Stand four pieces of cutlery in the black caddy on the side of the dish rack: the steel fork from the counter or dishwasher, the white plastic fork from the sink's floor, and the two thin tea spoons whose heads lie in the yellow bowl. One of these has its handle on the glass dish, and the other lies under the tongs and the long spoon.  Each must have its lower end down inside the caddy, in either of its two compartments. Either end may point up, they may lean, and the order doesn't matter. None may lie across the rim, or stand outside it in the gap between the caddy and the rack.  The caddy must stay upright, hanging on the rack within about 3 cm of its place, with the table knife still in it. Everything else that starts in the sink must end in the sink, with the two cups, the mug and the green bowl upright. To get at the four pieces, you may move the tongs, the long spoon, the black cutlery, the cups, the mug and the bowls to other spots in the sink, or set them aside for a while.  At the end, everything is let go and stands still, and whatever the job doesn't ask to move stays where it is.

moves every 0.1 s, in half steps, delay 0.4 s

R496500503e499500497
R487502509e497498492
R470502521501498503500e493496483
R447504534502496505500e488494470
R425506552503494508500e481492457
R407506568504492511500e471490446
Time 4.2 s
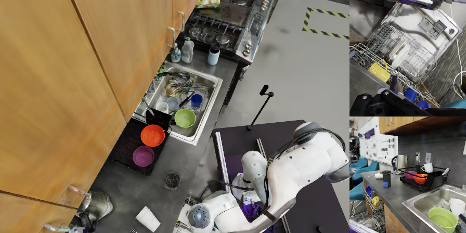C563 R532774249517598492528487405087e627685308

R391508585505490512500e458488439
R381508602507488512500e446486438
R375510619510484512500e434486439
R372512638511482510500e421486443
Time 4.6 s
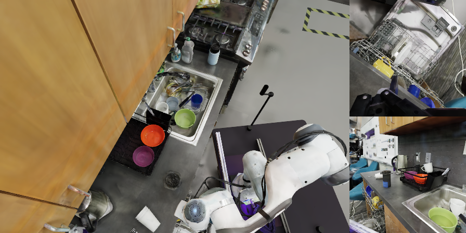C563 R528774252515598491528487405087e626685306

R373514654509482509500e411488450
R378516672509480509500e403488461
R385518689509478509500e396490476
R395518705508476506500e393492492
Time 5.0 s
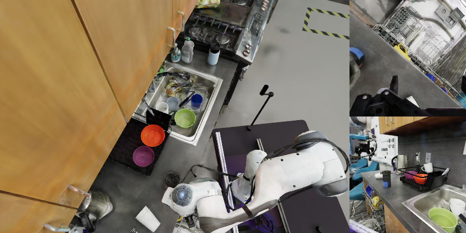C563 R513776266510599494532491406087e622684298

R408518715508476506500e392494507
R422518727508476506500e395498524
R436516734505476507500e401500543
R454516738505474507500e412502557
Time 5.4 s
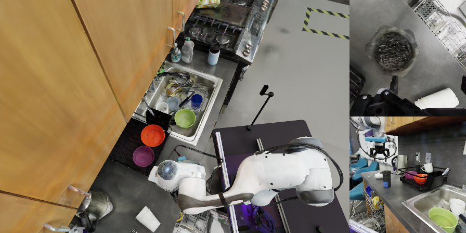C563 R495780295504600499540497409087e608682291

R472514743505474507500e422504569
R488512742505474509500e434506579
R504510736506476510500e451508587
R519506728506476510500e465508590
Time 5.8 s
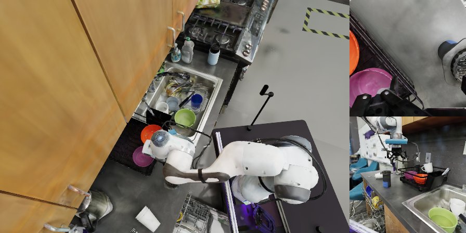C563 R486783329501600502549501413087e595681293

R533502719508478511500e478510590
R543500706508478511500e489510586
R552496693508480511500e499510580
R556494677508482511500e506512574
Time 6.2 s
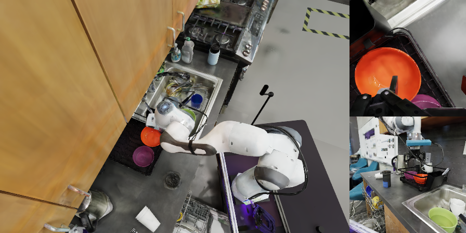C563 R487786366497600504558506418087e586682303

R557492657509484509500e512510566
R554490636509486509500e517510560
R545490611510488507500e520508550
R534488586508490506500e518506540
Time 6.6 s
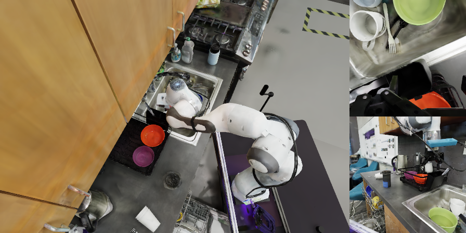C563 R496787396491599507564511424087e585683315

R518488558506492505500e514506527
R503490535505492503500e507504517
R493490519505494503500
R490490511504494502500
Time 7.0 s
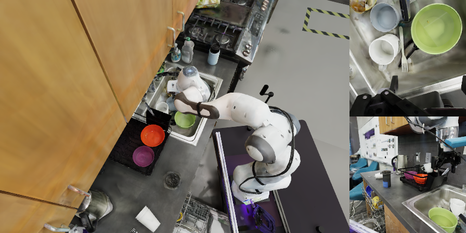C563 R506786416487599510567516427087e587684322

R491492509504496502500
R493492510
R493492510
R496494509
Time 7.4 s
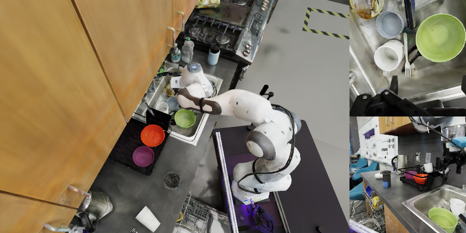C563 R508786420486598510568517428087e588685325

R496496507
R500498504
hold
hold
hold
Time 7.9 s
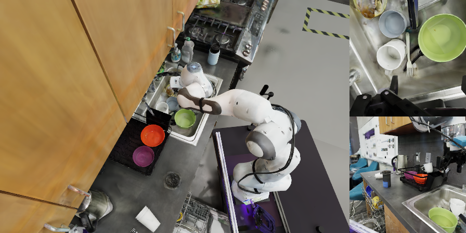C563 R507785421485598511568519429087e588685325

hold
hold
hold
R488528501498506499460
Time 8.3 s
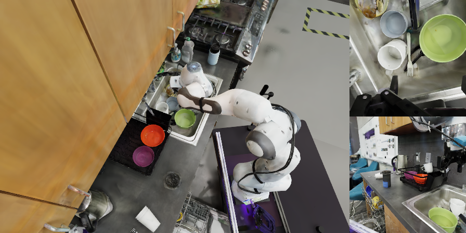C563 R507785421485598511569519430087e588685325

R478556505494514499460
R469576505491520500460
R456590503487524503464
R446594500487524503474
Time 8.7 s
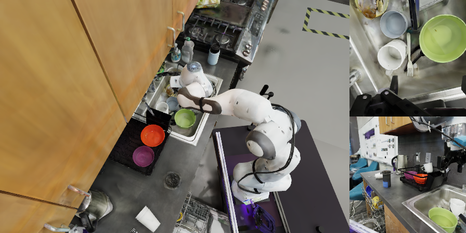C563 R507785421485598512569519430086e588685326

R457568501490520502484
R454566502490520502493
R453566501491522500500
R446572500489524499500
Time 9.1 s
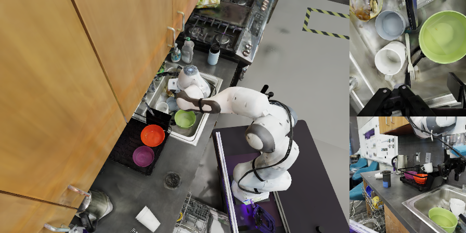C563 R504794422486599510564516425050e589688333

R441578498489524499500
R441578502489526499500
R443574508489526499500
R446570514487528498500
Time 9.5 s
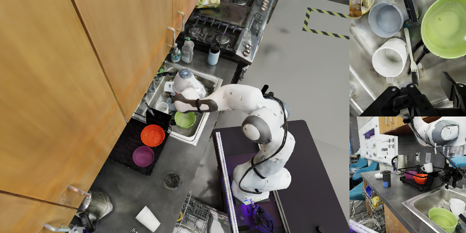C563 R498804421486599506557513419038e587693343

R448566519488530497500
R456566530487534496500
R462564537485536495500
R472564529487528494500
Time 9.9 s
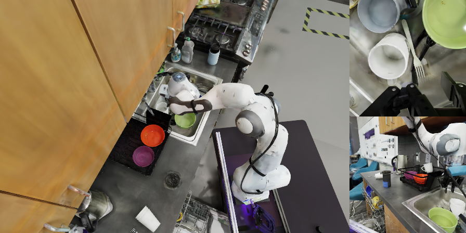C563 R491815421485599502548509412038e583699351

R482564518492518494500
R488560505495510493500
R491554500496506494500
R492544498501504494500
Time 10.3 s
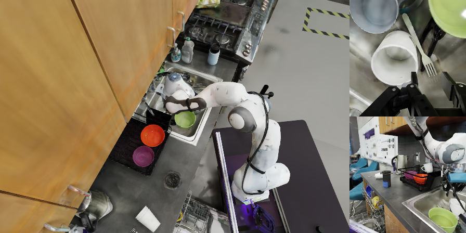C563 R484823424484599498534503406038e579707359

R491538500503504495500
R494534499503504495500
R494530499503504495500
R496528500503504495500
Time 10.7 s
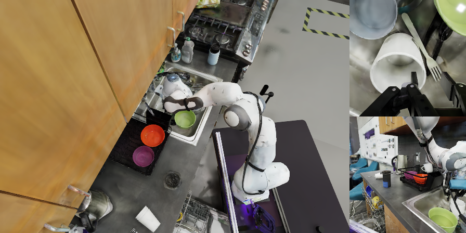C563 R483831425484599495530500405038e576713363

R497526501503504495500
R497522501503504495500
R497518501503504495500
R497514501503504495461
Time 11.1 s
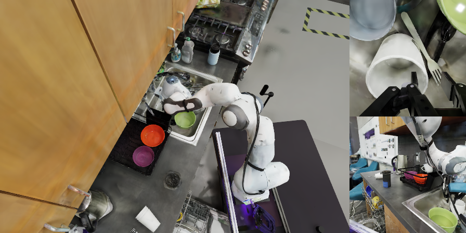C563 R482835425485599494530499405038e575716364

R499510502503504495461
R499508502503504495464
R499508502503504495474
R500508500503502495484
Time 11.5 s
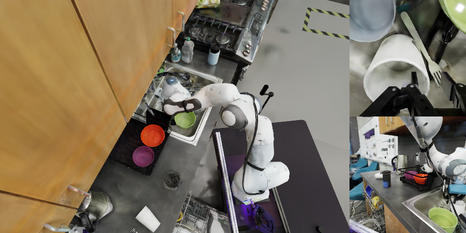C563 R481838425485599494530499405037e574717365

R502508496503502495490
R504508497502502496490
R504508495502502496490
R506508496
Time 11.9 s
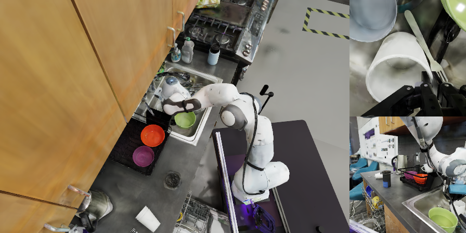C563 R481838426485599495529499404009e574718365

R506508496
R506508496
R506508496
R499506488
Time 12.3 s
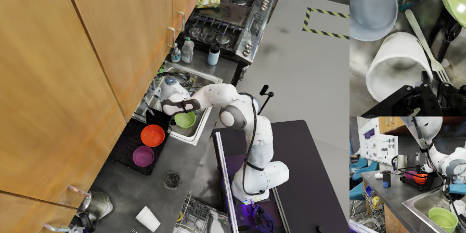C563 R481838426485599496529500404009e573718365

R493502483
R481502475
R474502467
R469504463
R469504463
R478506472
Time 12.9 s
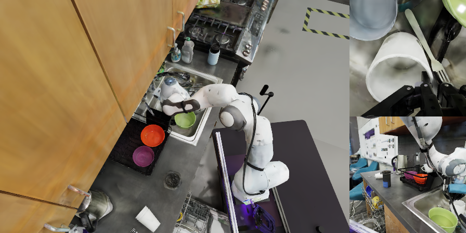C563 R480838425486599496528500404009e572718365

R486508480
R495508488500500500519
R499508493498500499519
R501508494498500499519
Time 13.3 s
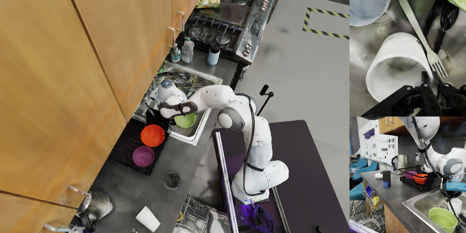C563 R476838422486599496528500404009e570718364

R500504496500500500510
hold
hold
hold
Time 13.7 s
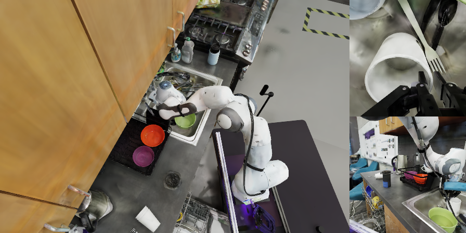C563 R474839420486599496528500404022e569718363

hold
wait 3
R504498497
R505482498
R507466499
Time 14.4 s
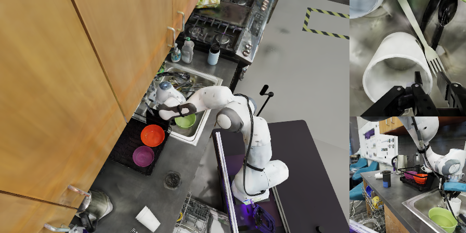C563 R474839420486599496528500404028e569718363

R510452498
R513442497
R515454492
R516470486495500497500
R513486482492500498500
R512494479492500498500
R511498481491502500500
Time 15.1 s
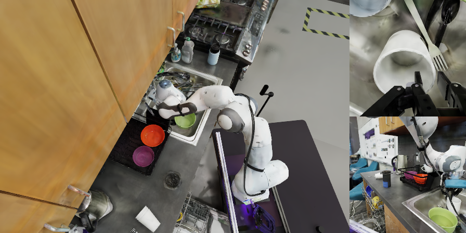C563 R473834422486599499528503404028e569716362

R511496483491502500500
R509494487493500501500
R507494490
R503494495
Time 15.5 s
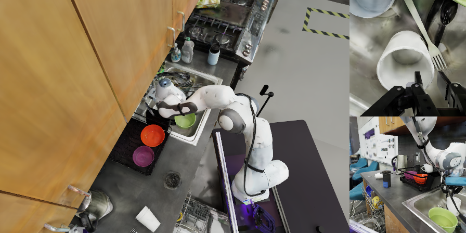C563 R474832422487599499529503404028e570714361

R500498496
hold
hold
hold
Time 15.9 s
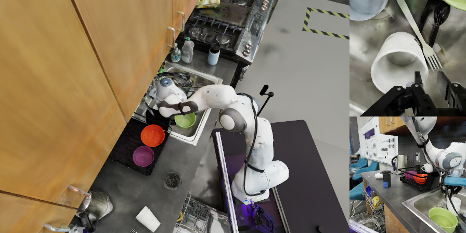C563 R475831420487599496527500404028e571714361

hold
hold
hold
hold
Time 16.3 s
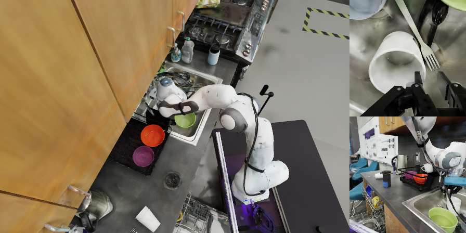C563 R475831419487599496528500404028e571713361

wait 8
R528494498495502497500
R556488494487504494500
R573484491484504492500
R579494476484502492500
R572506457484502492500
R559528444487500491500
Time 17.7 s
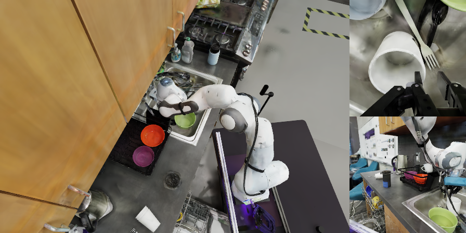C563 R476831419487599495528499404028e572713361

R551542438488500492500
R538550450491500496500
R531556464
R529552483
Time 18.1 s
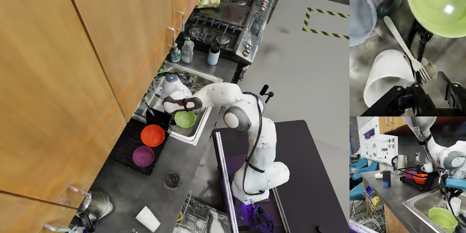C563 R486831418490599487525490404028e575711361

R529550494
R534536503
R540524509
R545512513
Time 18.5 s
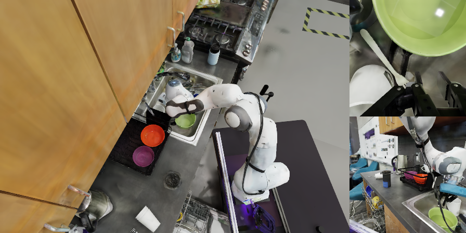C563 R492838412493598483525485404028e577711361

R547506514
R547502512
R548498510
R539494506
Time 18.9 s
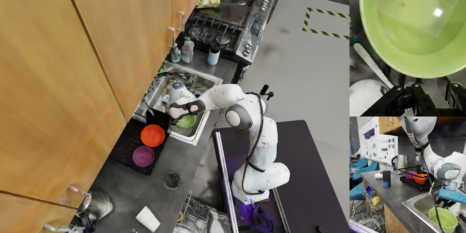C563 R497844411492598482525484404028e578712363

R530494502
R507492495
R487494489
R467492499505482503495
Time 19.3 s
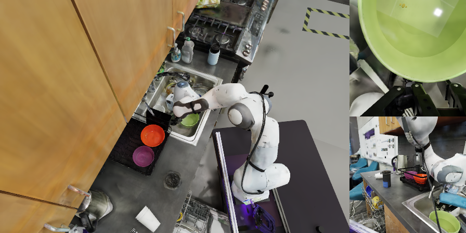C563 R503845414492598481524484404028e581711363

R452490512509468504495
R449490535511458505500
R452496557511456505500
R461508566507458504500
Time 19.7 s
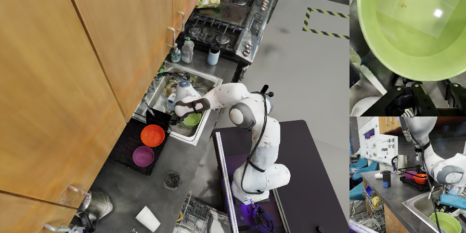C563 R505845414492598482525484405028e582711363

R467520566505462503500
R471528564505464503500
R472534557505466503500
R471538550505466503500
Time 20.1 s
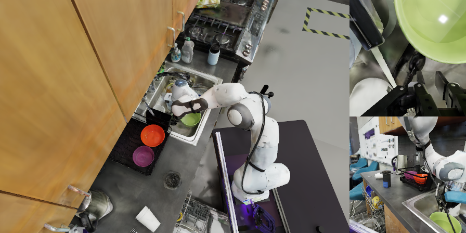C563 R500842418492599485543490410023e580712364

R473540542505468503500
R476534531504476502500
R479532525503480499500
R480530523503482499500
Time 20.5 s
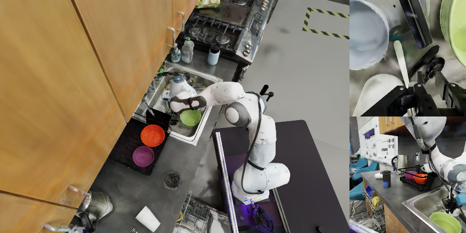C563 R497844426492599487558494418023e579718368

R482528522504482500500
R483526521504482500500
R488522516504488497500
R489522513504492497500
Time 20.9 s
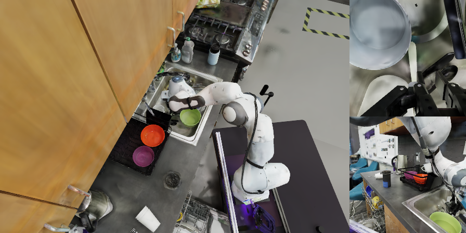C563 R494848429491599487567496426023e578723371

R490524511502494496500
R494522508
R494520508
R496518509
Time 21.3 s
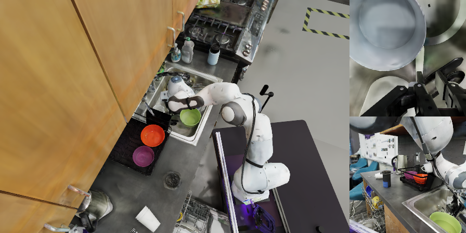C563 R493851431491599487571498430023e577726372

R496514509
R497512510
R497512510
R497510510
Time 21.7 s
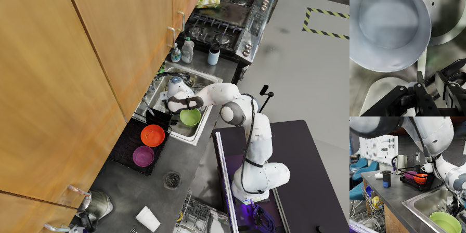C563 R492853431491599487572498431023e577728373

R496510507
R497508505
R500504504
hold
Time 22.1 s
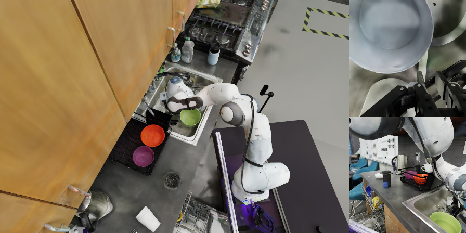C563 R492853431491599487572498431023e576729373

hold
hold
hold
hold
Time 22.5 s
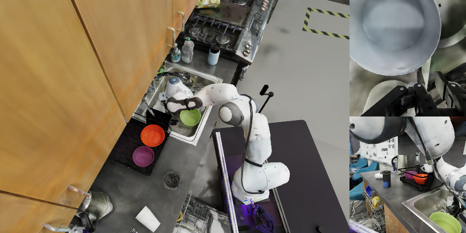C563 R492854432492599488574497432023e575730373

hold
hold
hold
hold
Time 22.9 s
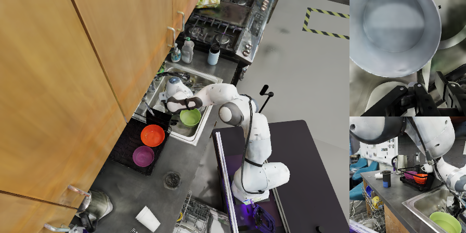C563 R492854432493599488573497432023e575731373

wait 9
R501502498
R501506498
R500510500
R499514502
R497516501
R496518503
R495520502
R492522503
R492524503
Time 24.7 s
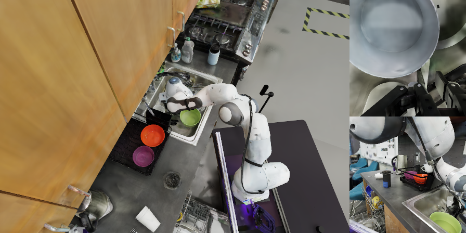C563 R492855432493599488573497432023e575730373

R489526504
R489528504
R488528505
R488524507
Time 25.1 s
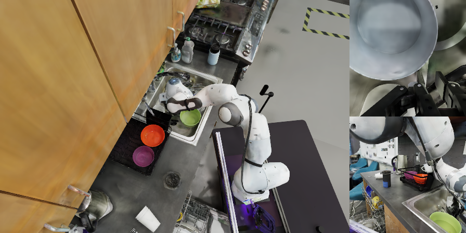C563 R493856431494599488573496432023e575731373

R487520509502502505500
R486516511502502505500
R486516511502502505500
R487514509
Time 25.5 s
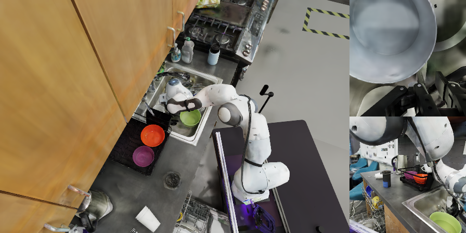C563 R493857431495599487573495432023e575731373

R490512506
R493512505
R495510502
R496504503
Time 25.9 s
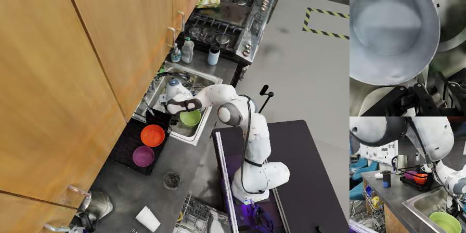C563 R492858431494599488573496432023e574732374

hold
hold
R502502496
R504502497
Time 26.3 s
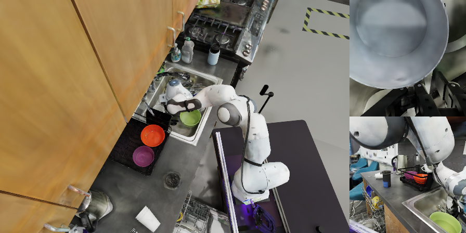C563 R491860432492599488573497432023e574733374

R504502497
R504504497
R504506497
R504506497500500500476
R504506497500500500476
R504506495500500500479
R505506494498500499488
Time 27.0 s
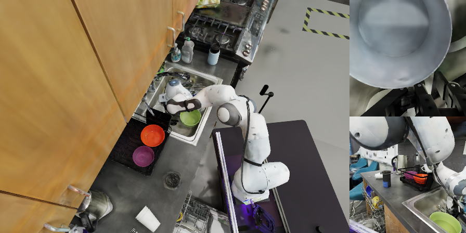C563 R491860432492599488573498431023e574734374

R505506494498500499488
R505506494498500499488
R505506494
R505506494
